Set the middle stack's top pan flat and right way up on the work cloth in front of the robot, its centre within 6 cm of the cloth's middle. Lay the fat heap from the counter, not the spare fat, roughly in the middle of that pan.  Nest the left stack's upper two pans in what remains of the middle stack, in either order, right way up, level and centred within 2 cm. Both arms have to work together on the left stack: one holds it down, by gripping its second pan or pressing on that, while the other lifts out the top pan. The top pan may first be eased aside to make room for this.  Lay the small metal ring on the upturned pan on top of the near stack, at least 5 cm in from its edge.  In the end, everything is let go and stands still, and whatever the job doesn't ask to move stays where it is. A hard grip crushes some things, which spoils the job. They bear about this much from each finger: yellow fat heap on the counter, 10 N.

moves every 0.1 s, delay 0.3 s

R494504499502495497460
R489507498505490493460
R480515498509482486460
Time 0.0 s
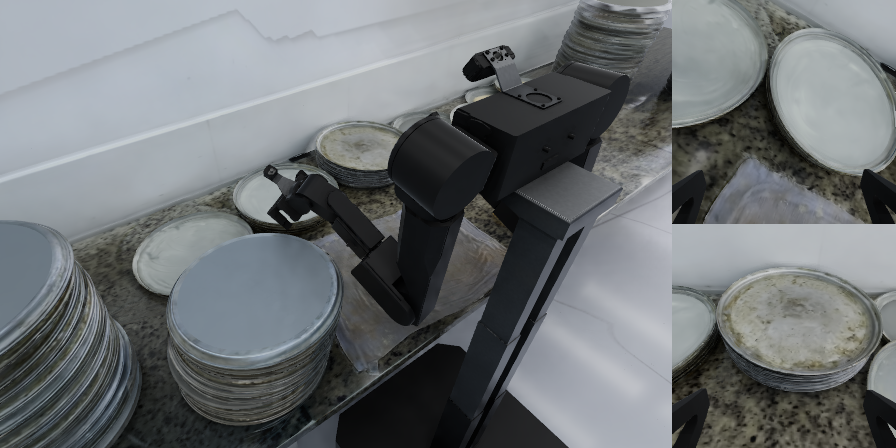C541 R562664538446538575581500558099e640672450 L467666468455566560553466577099e535674390

R474519499512477482463
R472521501513476481479
R471522500513476481493
R470524499513475480500
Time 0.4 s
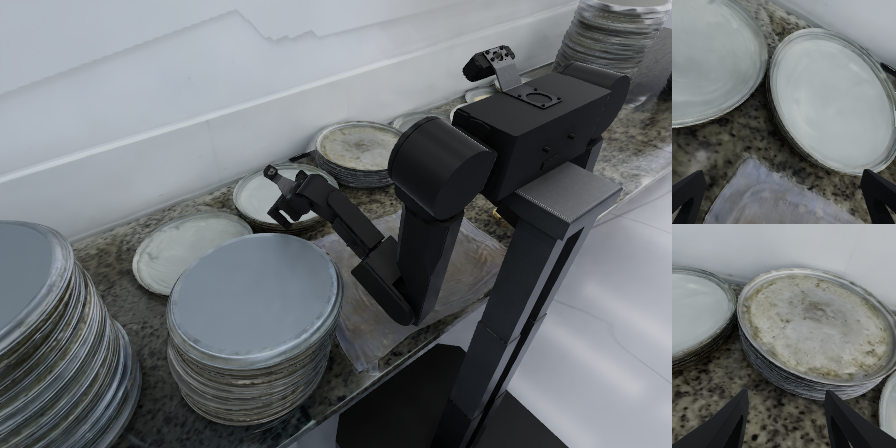C541 R555667535437538567568485572041e643671456 L467666468455566560553466577099e535674390

R471523500513475480500
R472522501513476481500
R472523501513476481500
R472524500513475480500
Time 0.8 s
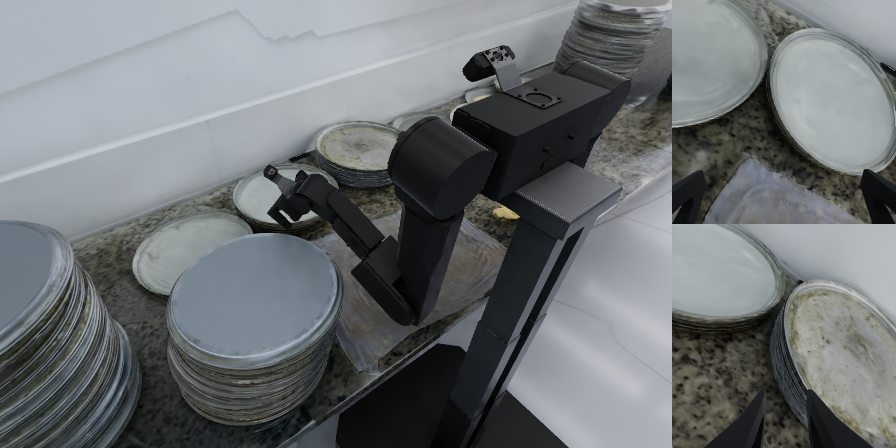C541 R542675533425545549530456585026e646665475 L467666468455566560553466577099e535674390

R472523502513475480500
R473522503514476481500
R473523503514476481500
R473524501513476480500
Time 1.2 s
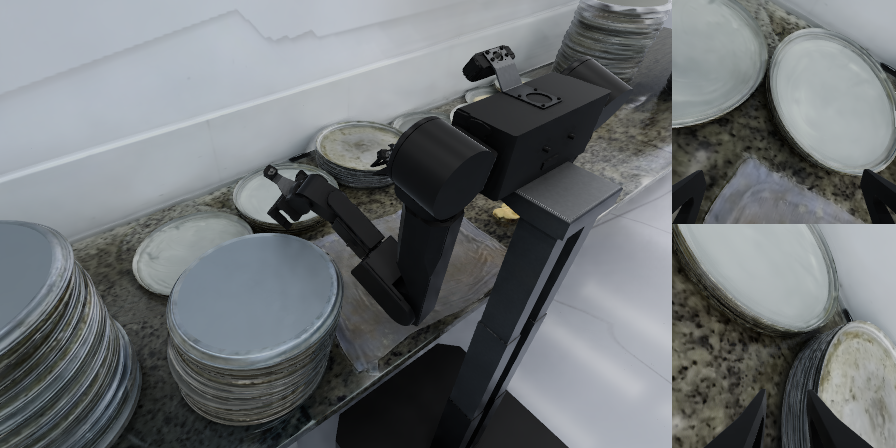C541 R528683530423557529483438577026e638656493 L467666468455566560553466577099e535674390

R471523501513476481500
R469520498512476482500
R472522499512477481500
R479519502510483485500
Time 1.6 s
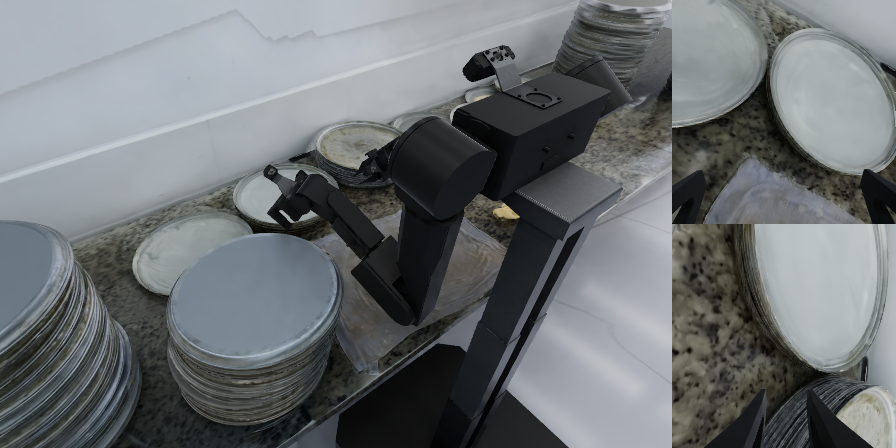C541 R516691529432572515442435549026e622645509 L467666468455566560553466577099e535674390

R486515504508488488500
R498511506505495493500
R502506507502500497500
R503502505
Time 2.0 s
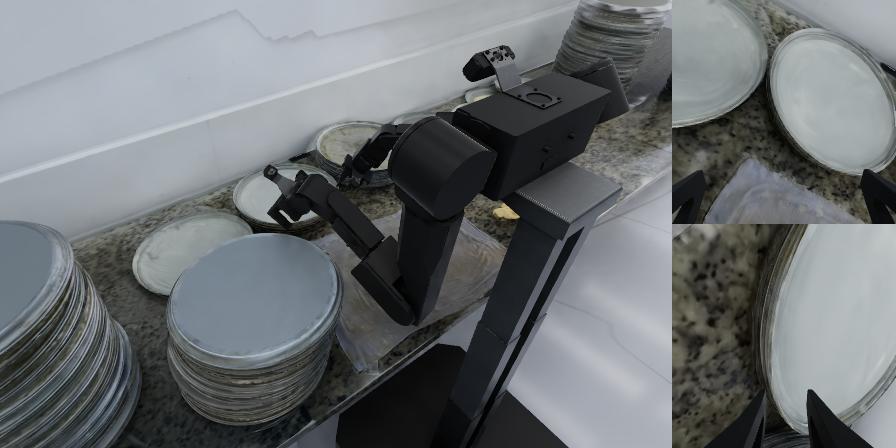C541 R504697526445583507419444518026e602633516 L467666468455566560553466577099e535674390

R504502506
R503501505
R503501505
R502500504
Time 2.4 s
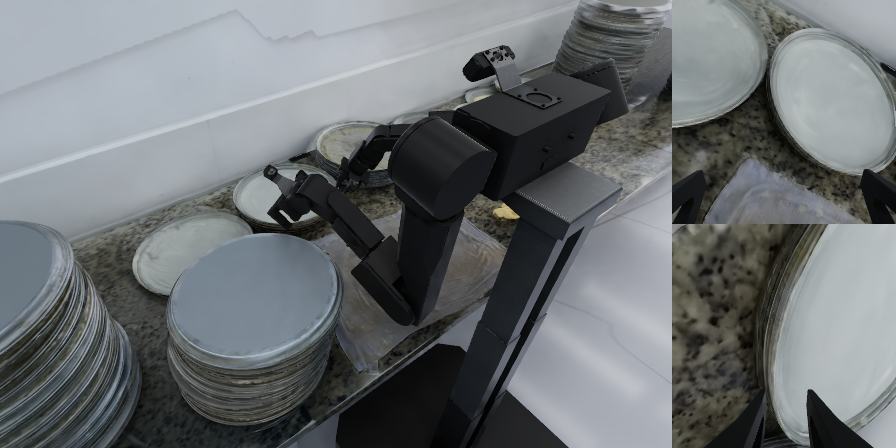C541 R503699526448585508416447514026e598631516 L467666468455566560553466577099e535674390

R501500503
R501500502
R501499502
R501499502
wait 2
R501505503
R502511504
R499518503
R494522499
R494516495
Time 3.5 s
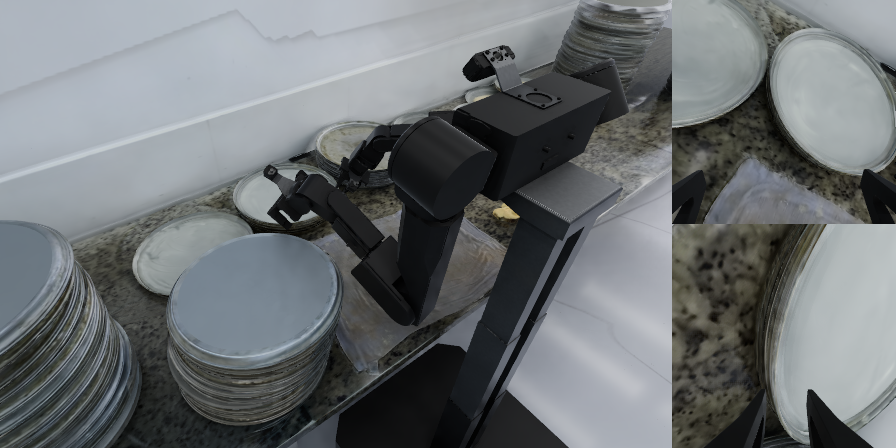C541 R504700528448585508416447514026e598631516 L467666468455566560553466577099e535674390

R495508492
R499504495
R500504496
R499503495
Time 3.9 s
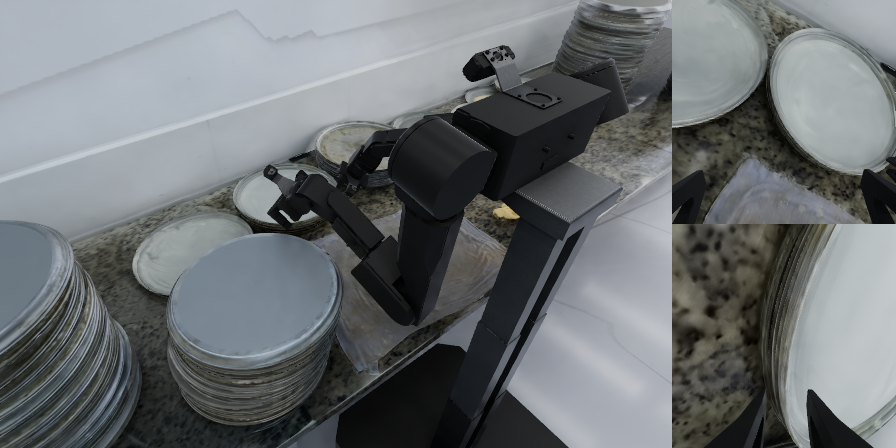C541 R503705530449585509416448514026e595631515 L467666468455566560553466577099e535674390

R499503495
R499503495
R499502495
R499502496
R500501498
R500501498
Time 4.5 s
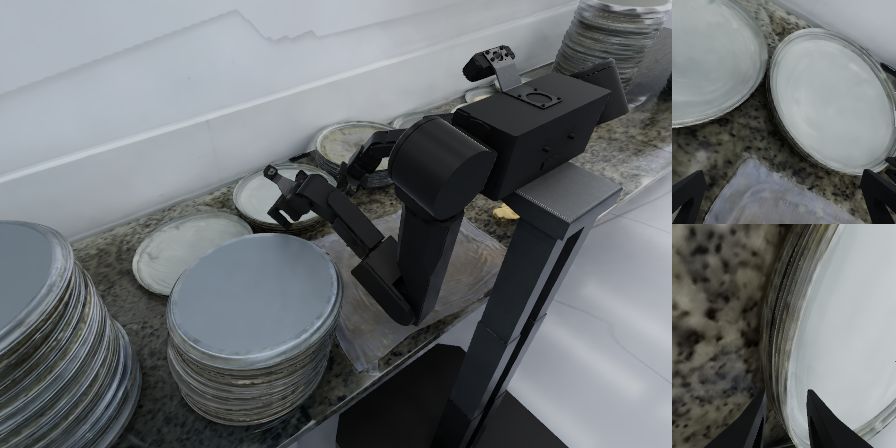C541 R503705530449585509416448514026e594631515 L467666468455566560553466577099e535674390

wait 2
R499502499
R499504499
R499503500
R501503501
R502502501501500499474
R501501501501500499474
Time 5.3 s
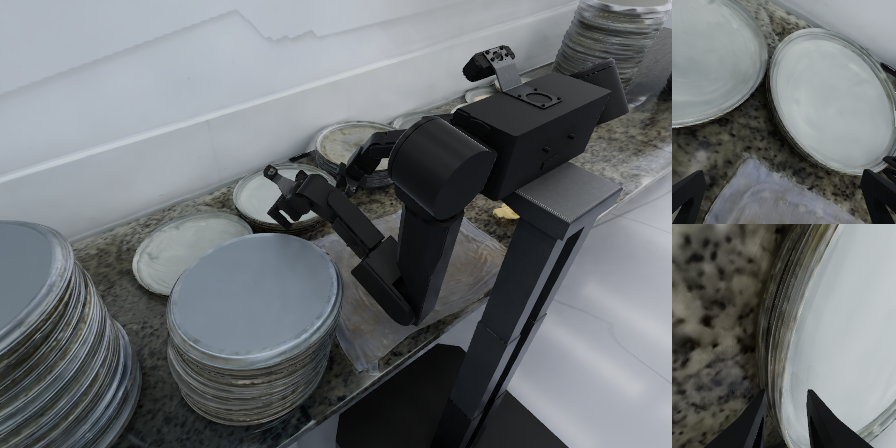C541 R502705529448585508416448514026e594632514 L467666468455566560553466577099e535674390

R500501500500500500488
hold
hold
hold
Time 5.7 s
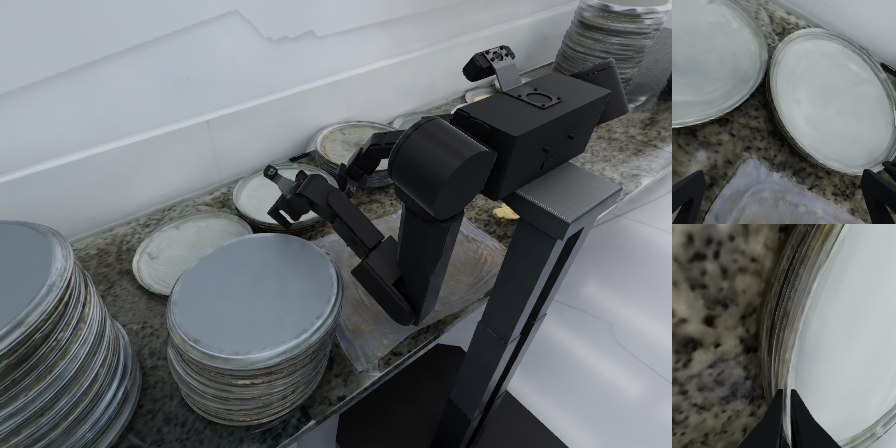C541 R502706529449586509416448514005e594632514 L467666468455566560553466577099e535674390

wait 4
R504491497
R507482495
R512479488500499505496
R516480485500498509496
R516495482499498508496
R510504483499498506496
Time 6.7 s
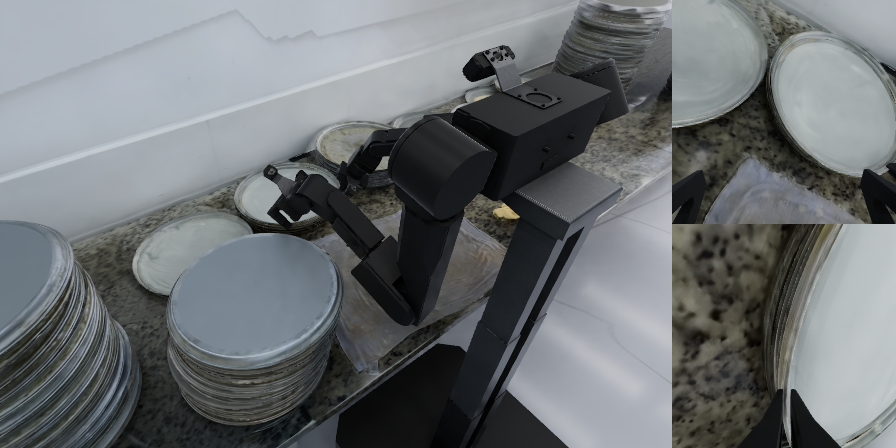C541 R504703529450586511415449514005e596632515 L467666468455566560553466577099e535674390

R503504487499498503496
R501500490
R501499492499498501514
R500499492499498501512
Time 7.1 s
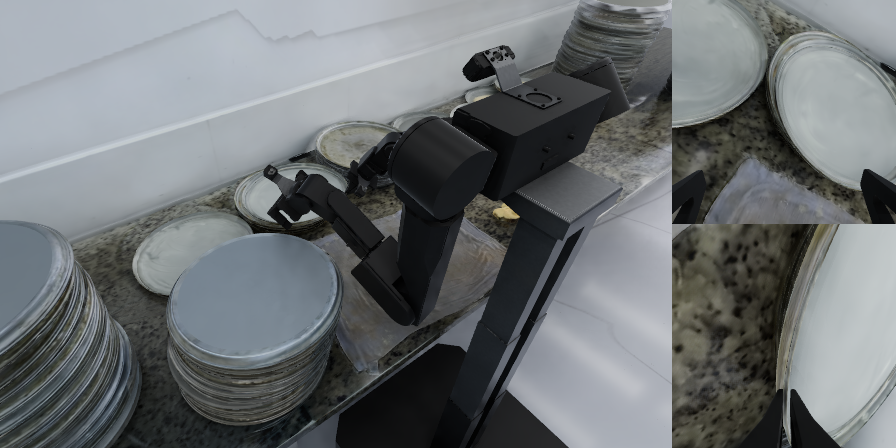C541 R509702527443581512420442514004e606635516 L467666468455566560553466577099e535674390

R501499493499498501510
R502500496
R502500497
hold
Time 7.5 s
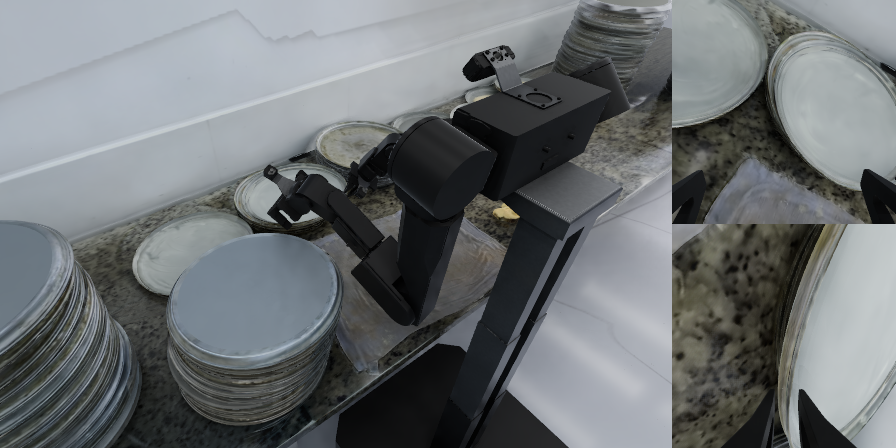C541 R509702525442581511420441514015e607636515 L467666468455566560553466577099e535674390

R498505501
R495509503
R497508503
R499506503
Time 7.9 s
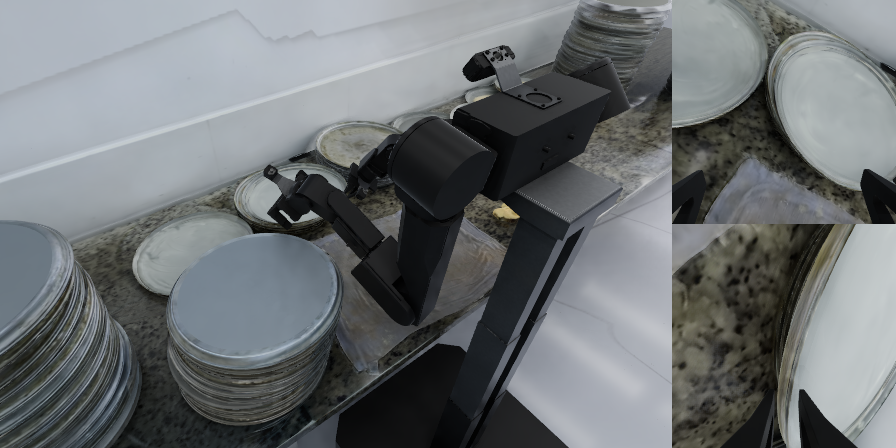C541 R508701523441580510421440513015e607636515 L467666468455566560553466577099e535674390

R499502503500501499485
R499502503500501499485
R498502502
R498502502
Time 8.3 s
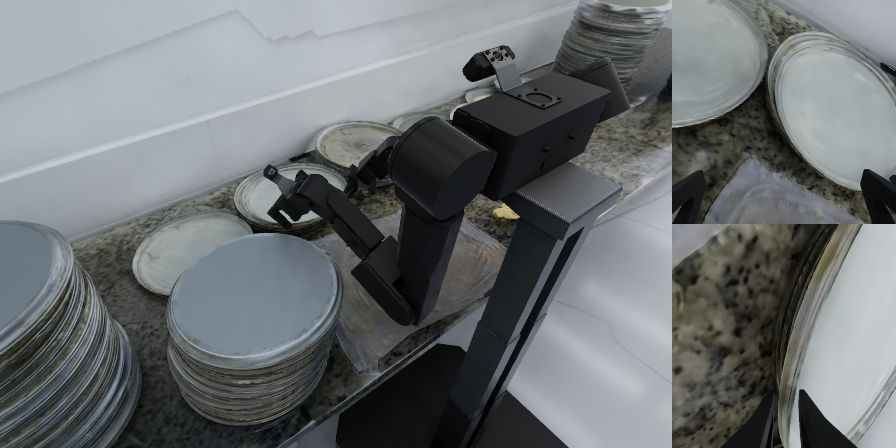C541 R508703524441580510421440513010e606636515 L467666468455566560553466577099e535674390

R498501502
R499500502
R499499502
R500499502
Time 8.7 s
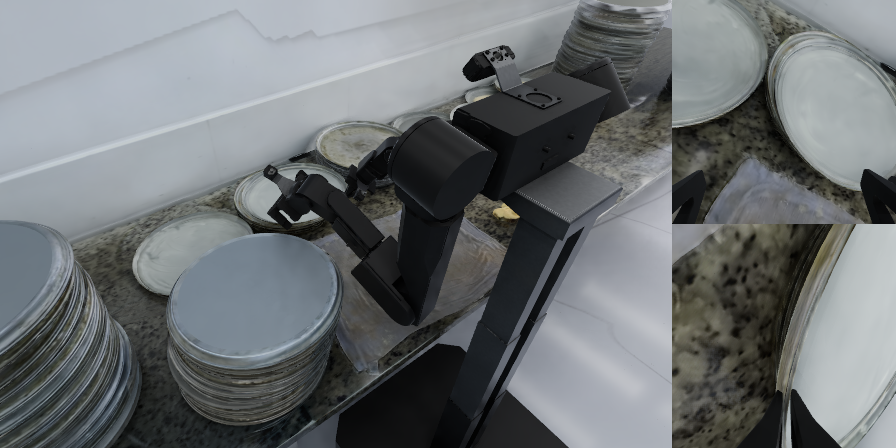C541 R507703524441580510421440513005e606636514 L467666468455566560553466577099e535674390

hold
R502491498501500505496
R505482495502500510496
R516482485501499510496
R525486475499497508496
R533487464499495506497
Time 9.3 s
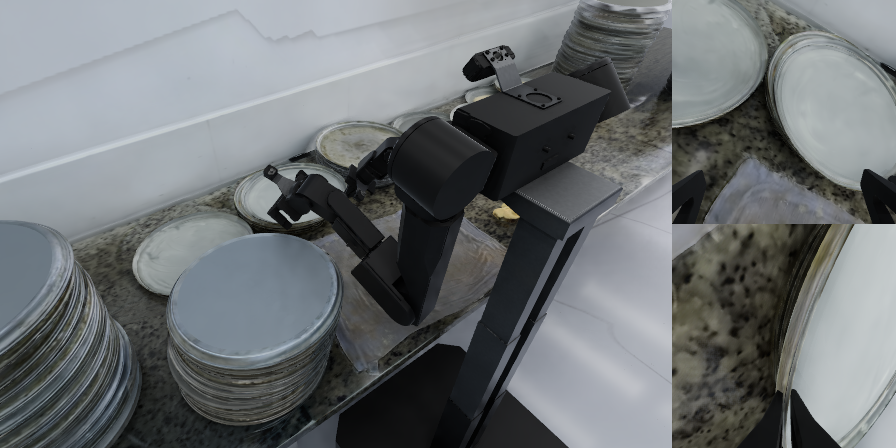C541 R507702525439579511422438513005e607637514 L467666468455566560553466577099e535674390

R542487460499495505497
R547488457499495504497
R548488455499495504497
R547487454498494504497
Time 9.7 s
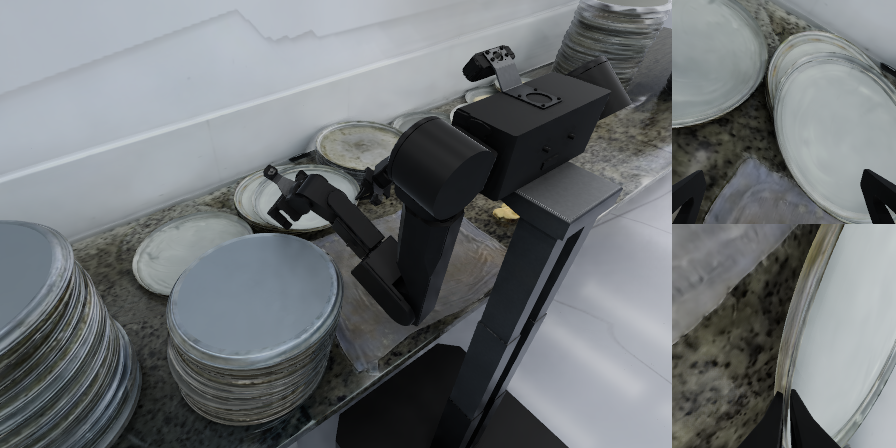C541 R520701517435575511425434510004e623640513 L467666468455566560553466577099e535674390

R548487454498494504497
R548487455499494503497
R548488455499494503497
R547491455499494503497
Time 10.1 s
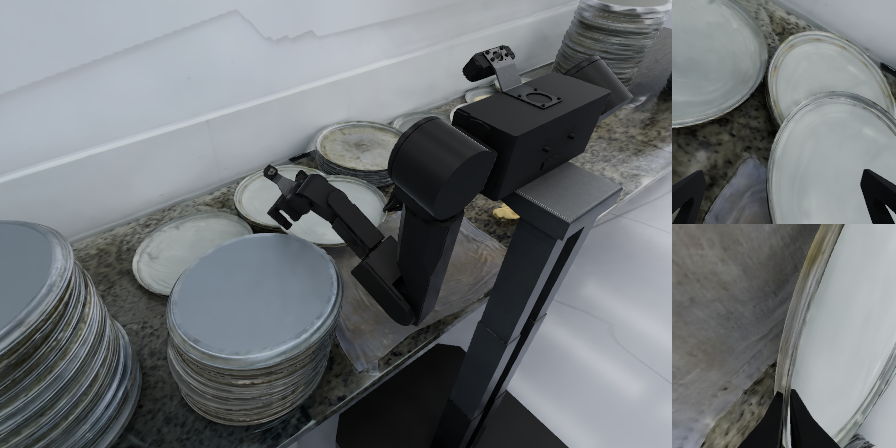C541 R541702502434575508425434507004e643640510 L467666468455566560553466577099e535674390

R547496456499495503497
R543501459498496503497
R540505461497496501497
R538511465498497500497
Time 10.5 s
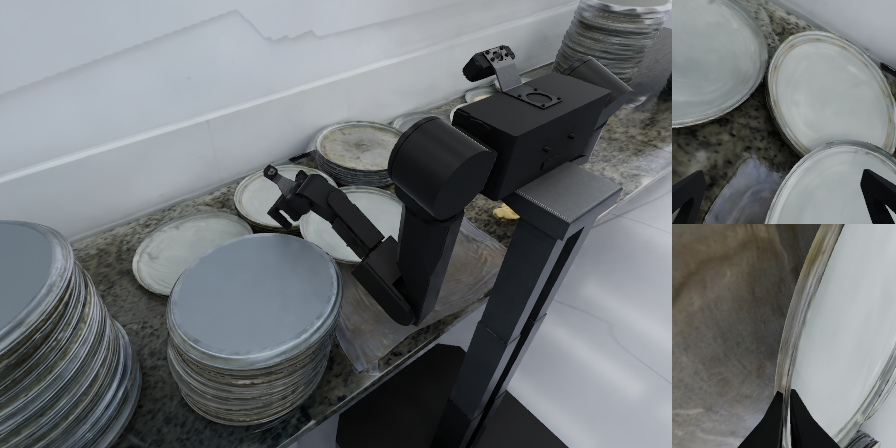C541 R561702488434575505425434502004e660636505 L467666468455566560553466577099e535674390

R537514466499497501497
R536516468498497501497
R538520473
R528519484499499498497
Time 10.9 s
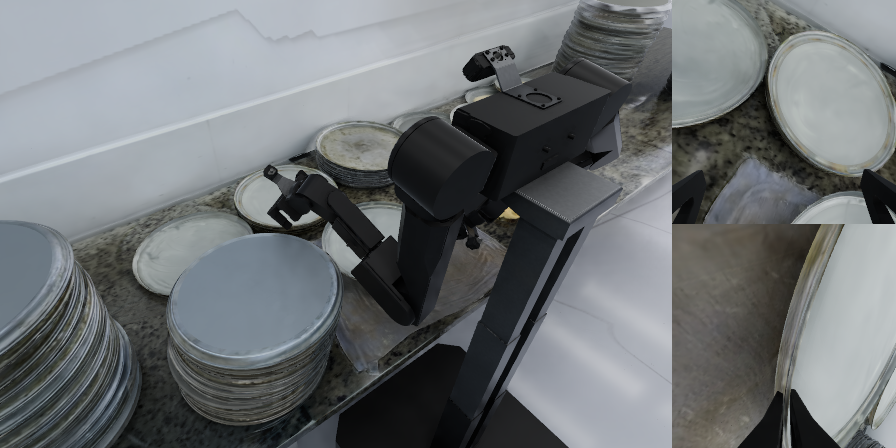C541 R577707474433574501426433499004e671633500 L467666468455566560553466577099e535674390

R516516492
R503505499
R502501498
R501499497
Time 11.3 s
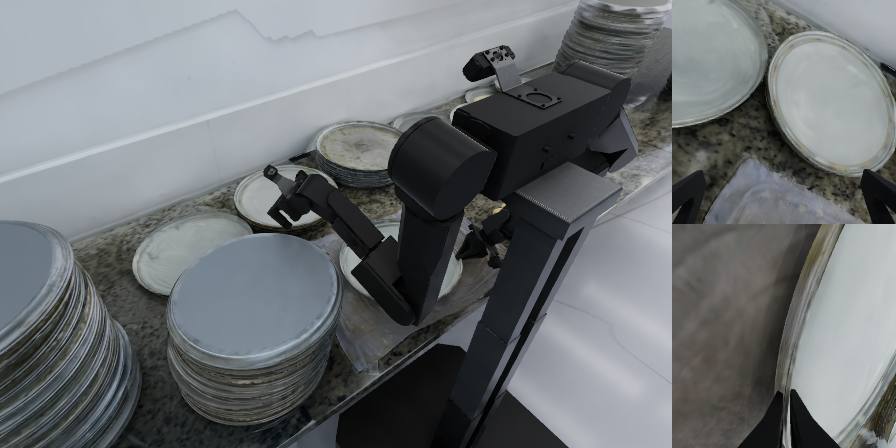C541 R589715465433575498425433498004e675633496 L467666468455566560553466577099e535674390

R501499497
R501499497
R501499497
R501499498
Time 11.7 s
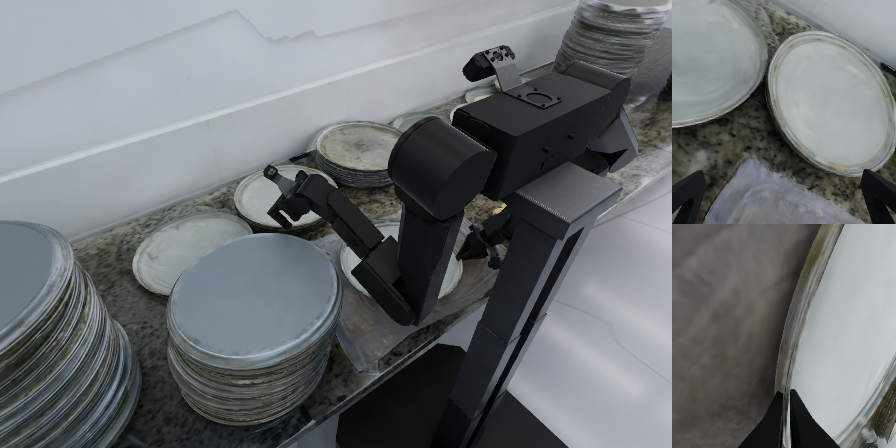C541 R589716466433574499426433498004e676633495 L467666468455566560553466577099e535674390

R501499498
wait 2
R499499500500500500514
R498498500500500500512
R498498500500500500509
R497497501
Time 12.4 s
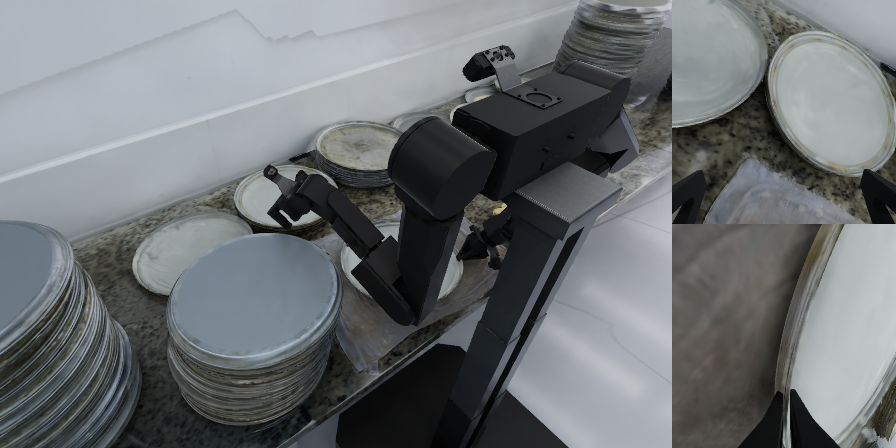C541 R589716465433574499426433498005e676633495 L467666468455566560553466577099e535674390

R504488501
R512480502
R521475505500502499500
R524475511499504498500
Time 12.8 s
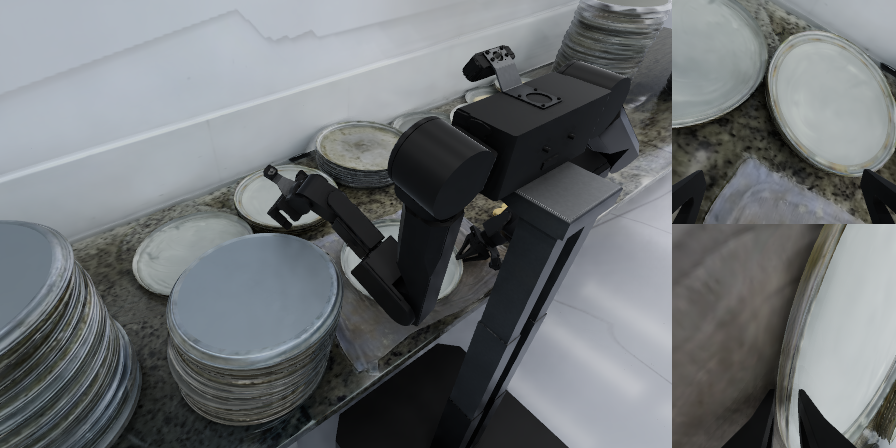C541 R590716465433574498426433498015e677632495 L467666468455566560553466577099e535674390

R527477525496513493540
R534481539493522488540
R537480548494524486540
R540481550494525485540
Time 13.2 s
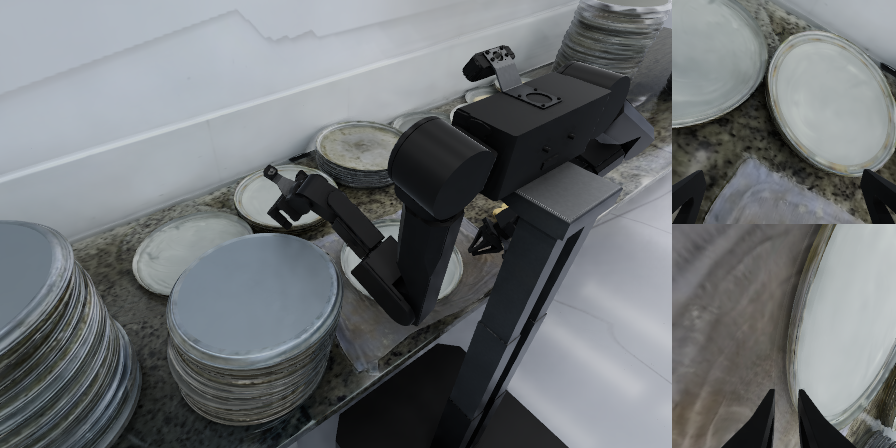C541 R599709467437577499423437506022e682623497 L467666468455566560553466577099e535674390

R538480551494524485539
R540482551494524484523
R538481555496525485507
R537481562497525485500
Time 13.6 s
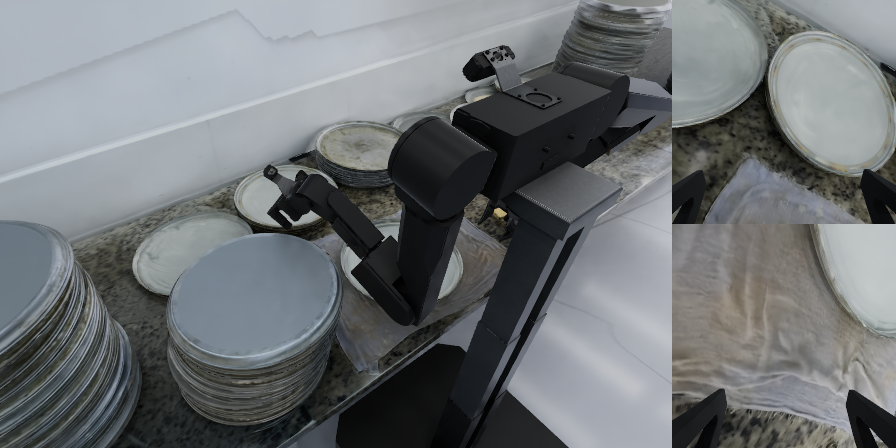C541 R617703483458590507420459545085e688605500 L467666468455566560553466577099e535674390

R541483567497525484500
R542484568498526483500
R531499556501519487500
R519514544502512493500
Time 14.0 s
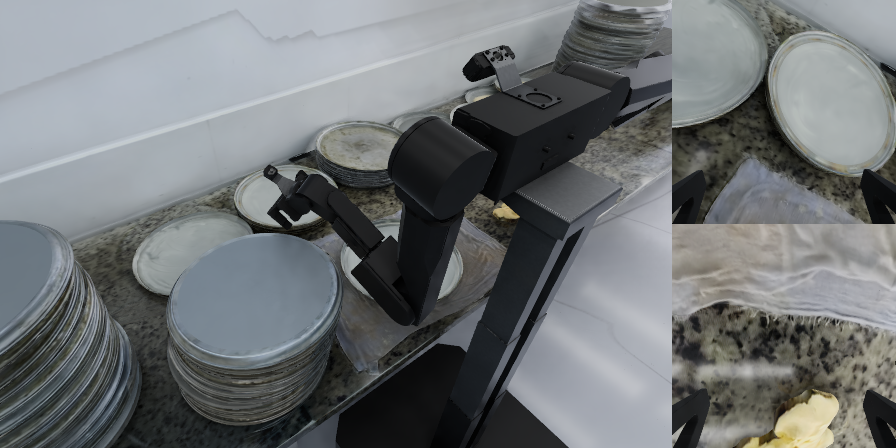C541 R634697497483599501437488576099e689590502 L467666468455566560553466577099e535674390

R507526523501506497500
R497530515503503500500
R496517511
R499505509
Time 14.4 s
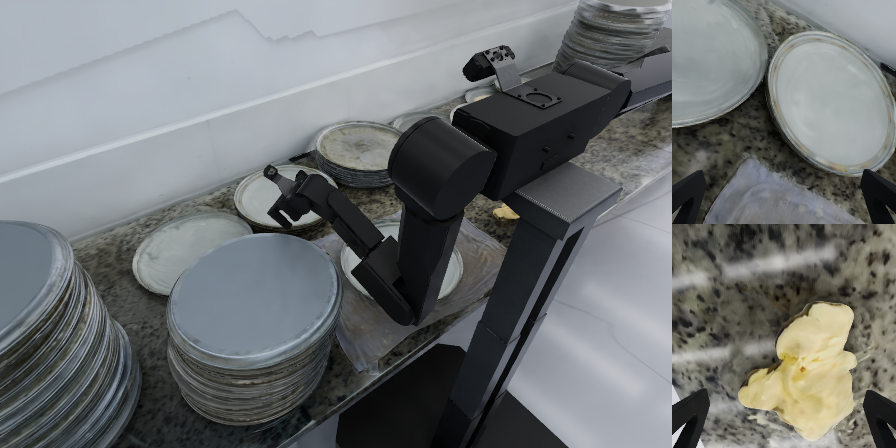C541 R647699512500600498455502589099e690588502 L467666468455566560553466577099e535674390

R501498508
R501498508
R500498509
R501498508
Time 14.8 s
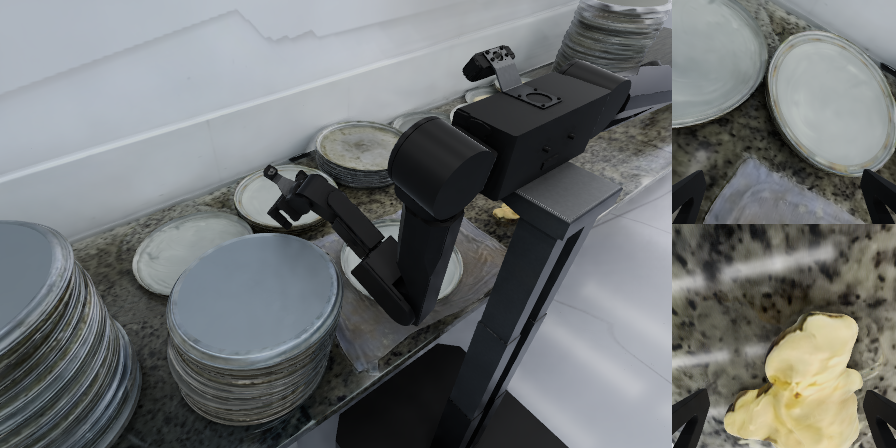C541 R646706513500600498456501590099e689595502 L467666468455566560553466577099e535674390

R499498507
R499498504
R500499502
hold
hold
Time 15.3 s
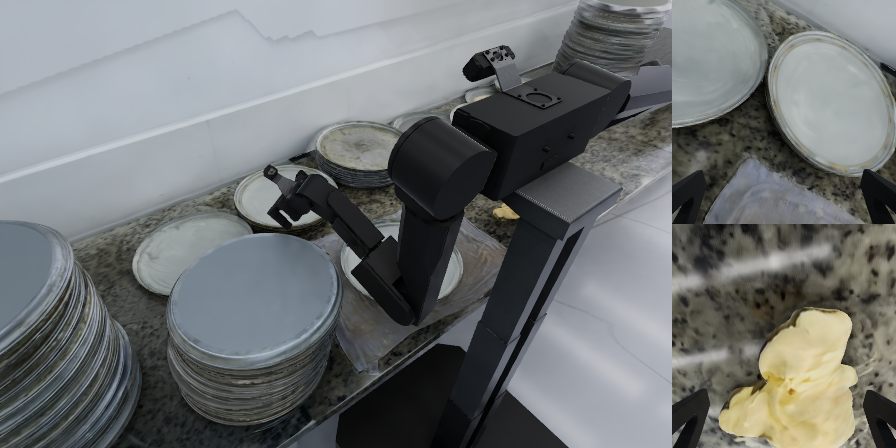C541 R646706514500600499456500590099e689595502 L467666468455566560553466577099e535674390

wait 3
R497506504500499500500
R493512508500497500500
R491517506
R490519500
R497518498
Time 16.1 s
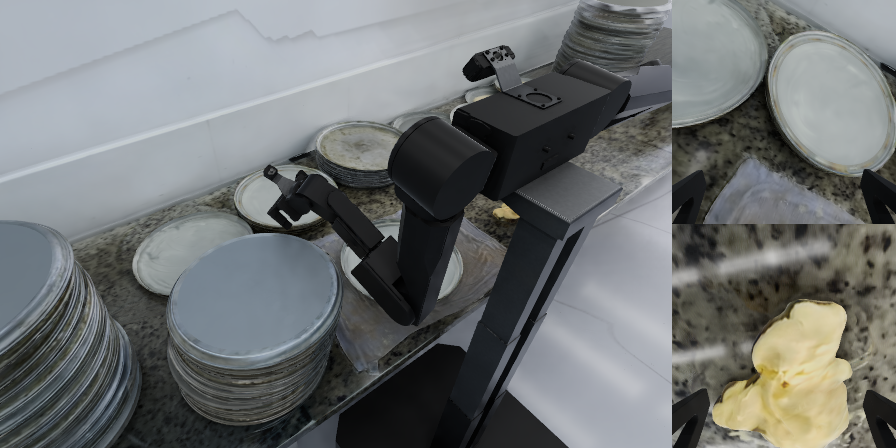C541 R647706516501600501454499589099e688596502 L467666468455566560553466577099e535674390

R498519498
R498520496
R498521494
R499514495
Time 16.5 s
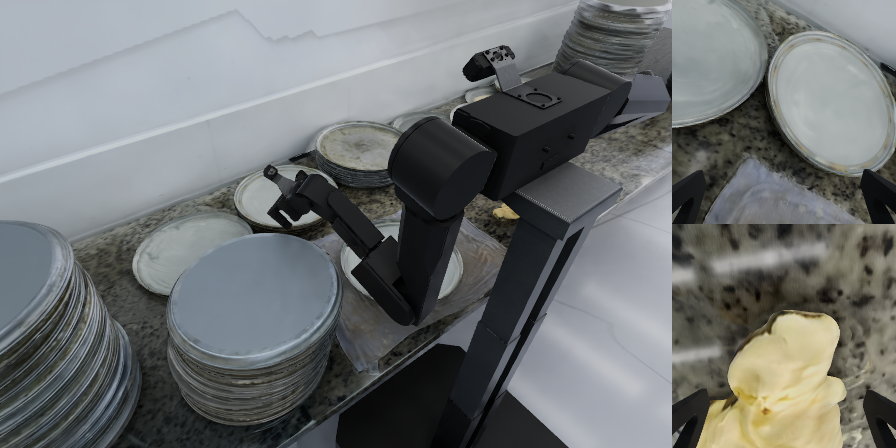C541 R645712518501600502454499589099e687602502 L467666468455566560553466577099e535674390

R499507495
R498504495
R498504495
R498504495
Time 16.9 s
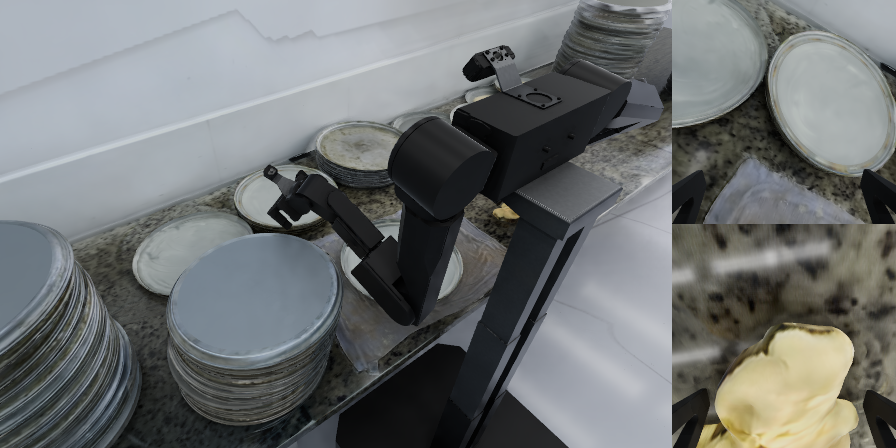C541 R645717518501600501454499589099e685606502 L467666468455566560553466577099e535674390

R498503495
R498503495
R500502496
R500502497
R500501498
hold
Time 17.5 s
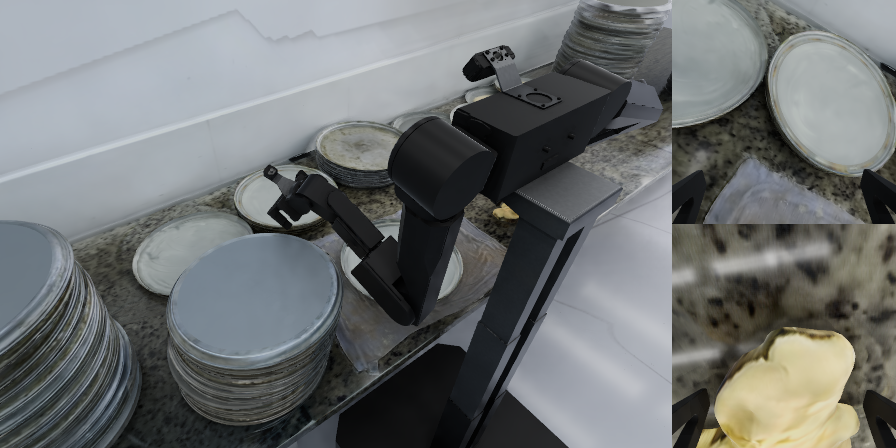C541 R644718518500600501454499589099e685607502 L467666468455566560553466577099e535674390

hold
R500503497499500500495
R499506494499500500495
R500505495500500500495
R501503496500500500495
R502503496500500500495
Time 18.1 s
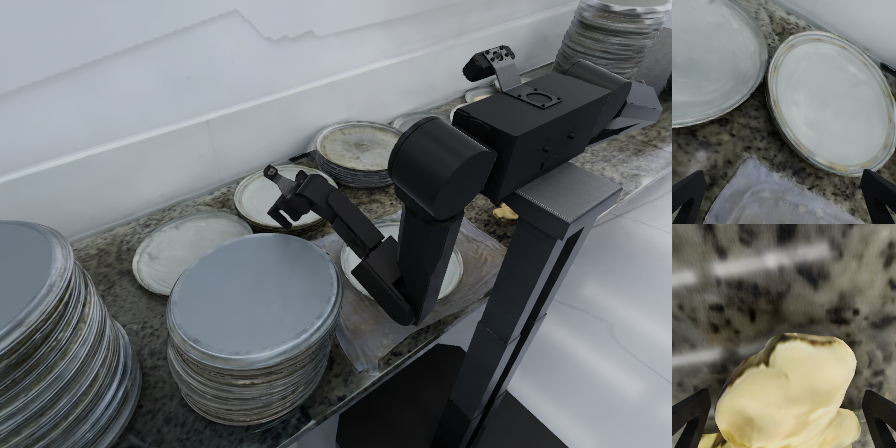C541 R644718517500600500454499589096e685607502 L467666468455566560553466577099e535674390

R501503496500500500495
R501503497500500500495
R501502497500500500495
R501502497500500500495
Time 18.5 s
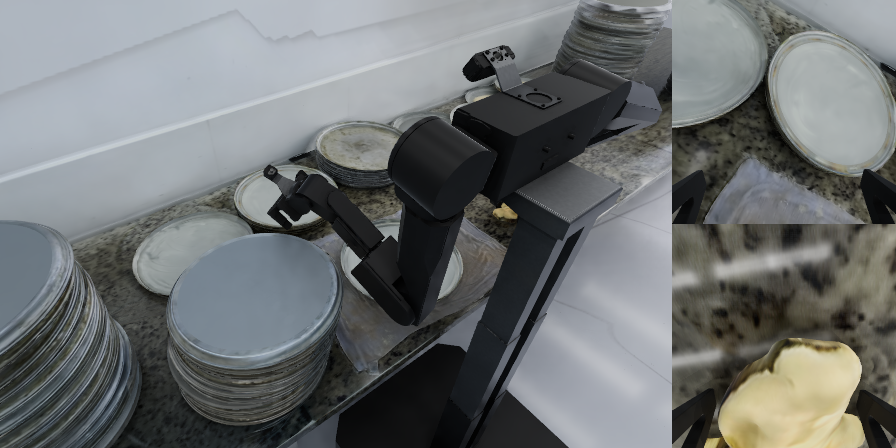C541 R644719517500600500454500589090e685608502 L467666468455566560553466577099e535674390

R501502497500500500495
R501502497500500500495
R501502497500500500495
R500502497500500500495
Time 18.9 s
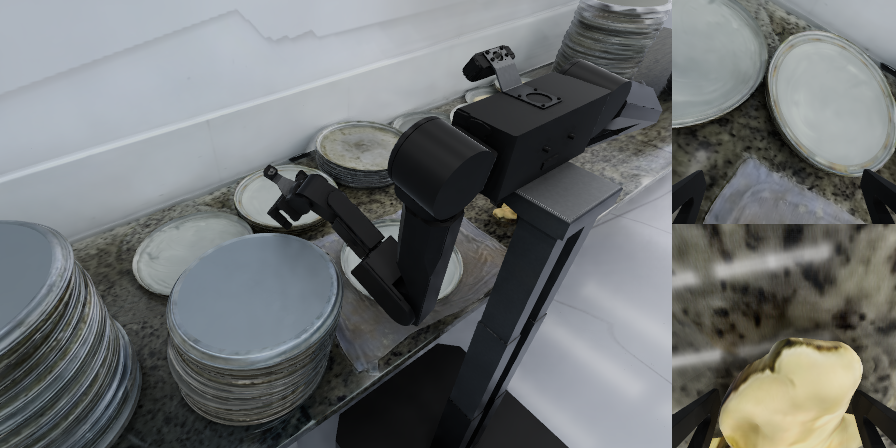C541 R644719517500600500454500589084e685608502 L467666468455566560553466577099e535674390

R501501497
R500501497
R501501497
R501501497500500500495
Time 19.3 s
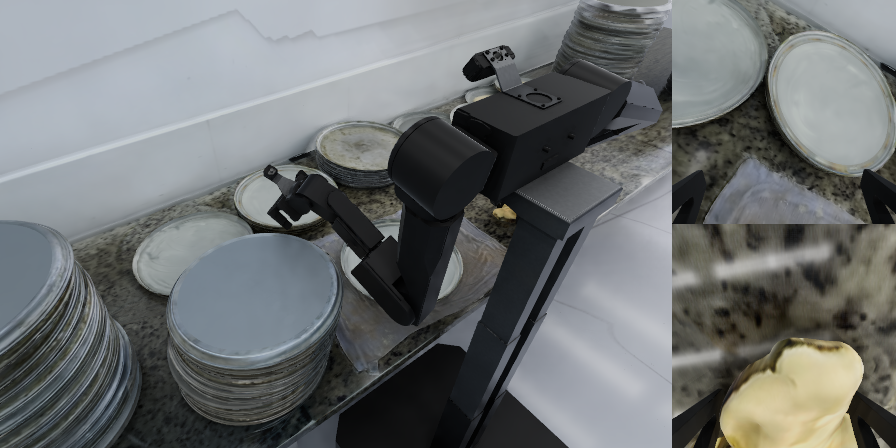C541 R644719517500600500454500589079e685608502 L467666468455566560553466577099e535674390

R501501497500500500495
R500501498500500500495
R501501498500500500495
R500501498500500500495
R500501498500500500508
R500501498
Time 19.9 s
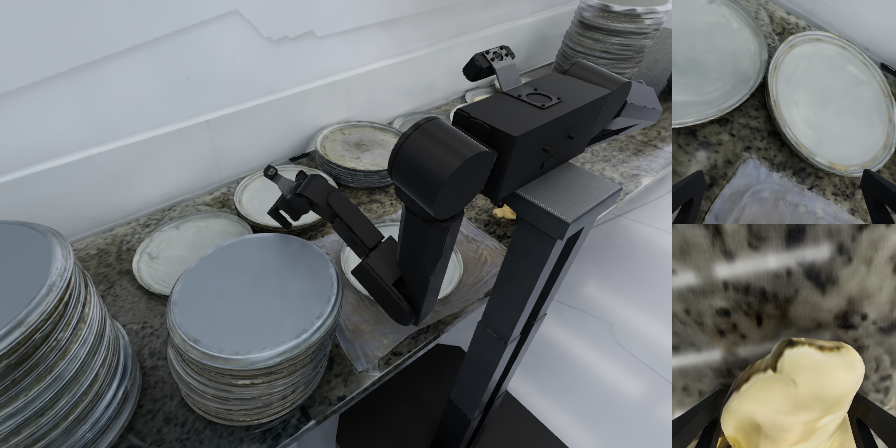C541 R644719517500600500454500589077e685608502 L467666468455566560553466577099e535674390

R500501498
R500501498
R500501498
R500501498
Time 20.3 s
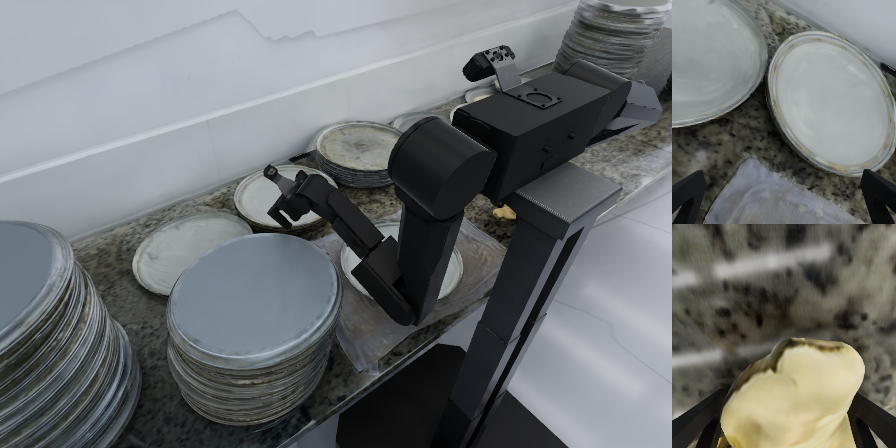C541 R644719517500600500454500589076e685607502 L467666468455566560553466577099e535674390

R500501498
R500501498
R500495498
R500489498
R500479498
R500471498
R499471501
R497474500
R496484498
R497491498
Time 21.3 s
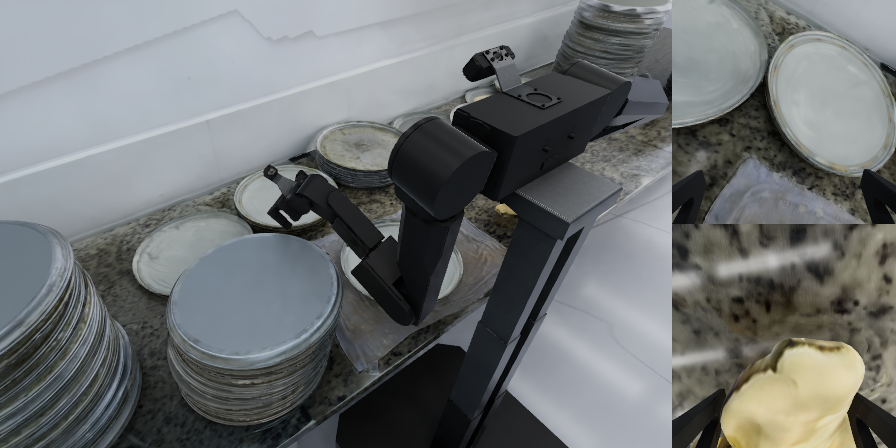C541 R645713516500600500455500589076e687603502 L467666468455566560553466577099e535674390

R498496498
R498496498
R498496498
R498496498
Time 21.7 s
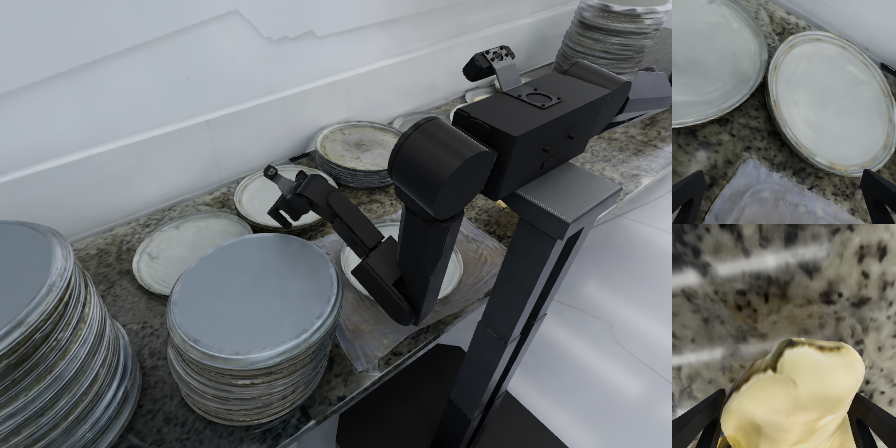C541 R645708517500600501455499589076e688599502 L467666468455566560553466577099e535674390

R499496499
R500497500
hold
hold
hold
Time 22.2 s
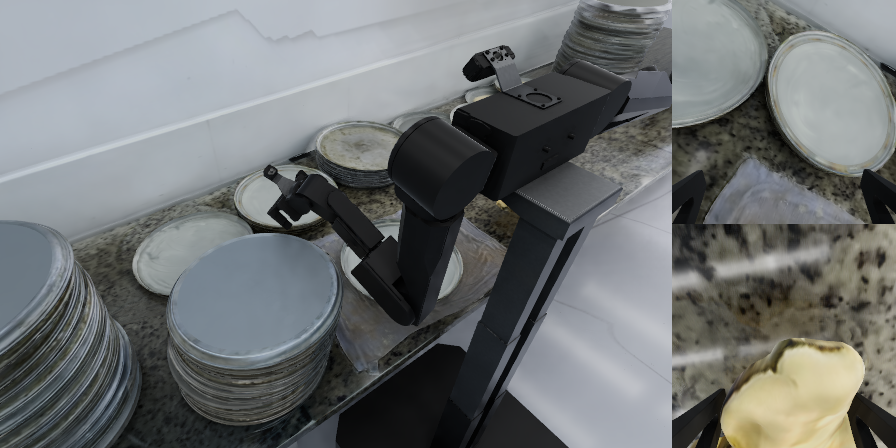C541 R644708516499600500454499589076e688598502 L467666468455566560553466577099e535674390

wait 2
R492497496500499500500
R485494491500497500500
R469490482500493501500
R458488476500491502500
R442491468499486505500
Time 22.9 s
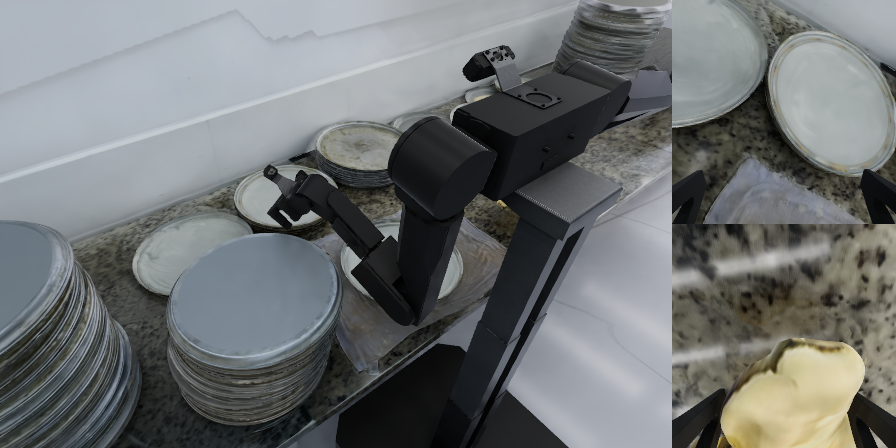C541 R644707515501600501454500589076e688598502 L467666468455566560553466577099e535674390

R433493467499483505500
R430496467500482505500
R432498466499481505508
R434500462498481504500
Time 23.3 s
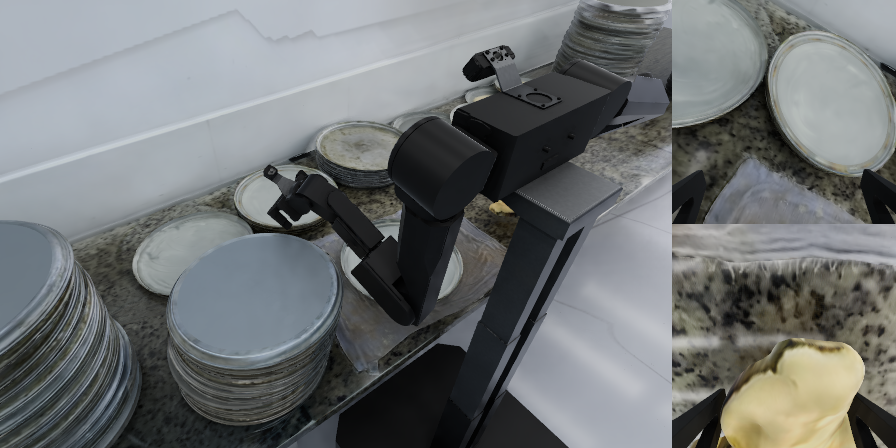C541 R632703505505600500441502581076e686605502 L467666468455566560553466577099e535674390

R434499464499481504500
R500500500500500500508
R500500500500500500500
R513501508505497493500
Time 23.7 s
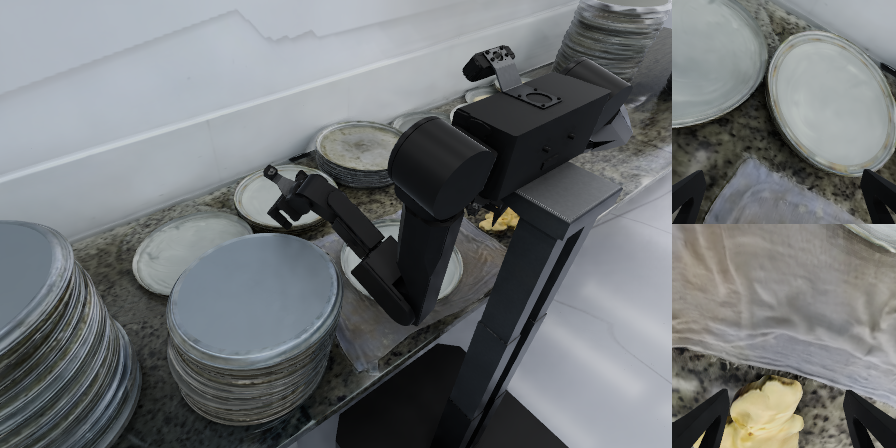C541 R609703491503600501422502563073e676621503 L467666468455566560553466577099e535674390

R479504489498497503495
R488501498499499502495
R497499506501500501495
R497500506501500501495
